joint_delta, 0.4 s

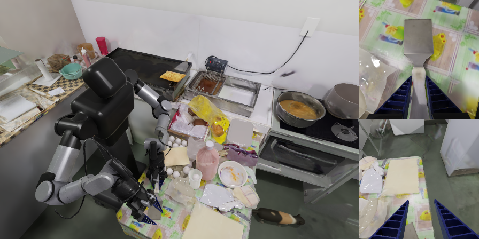R joints -19 -66 -6 -124 -45 76 -51, 486 -376 251, 79 -7 -61, -9 -100 0, 51. L joints -65 14 -65 -81 49 56 81, 360 -185 25, 19 -55 -82, -94 -34 0, 30. Camera 661 -565 1108, -26 64 -72, 93 38 0

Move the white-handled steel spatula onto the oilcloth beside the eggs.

R500500500500500500500499 L496498499503503502500515
